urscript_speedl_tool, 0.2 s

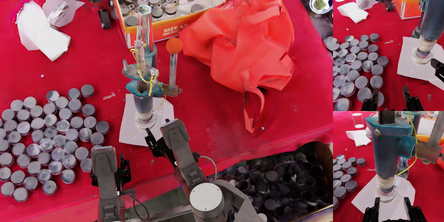R -17 988 408, -41 40 82, 89 0 45, 45. L -131 995 328, -11 53 84, 99 0 13, 45. Camera 1072, 0 91 42, 100 0 0

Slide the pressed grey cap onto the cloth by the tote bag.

speedl(in_tool([-0.025, -0.015, 0.021, 0.00, 0.00, 0.00]), a=5) # right
rq_move(87) # right
speedl(in_tool([0.000, 0.000, 0.000, 0.00, 0.00, 0.00]), a=5) # left
rq_move(86) # left
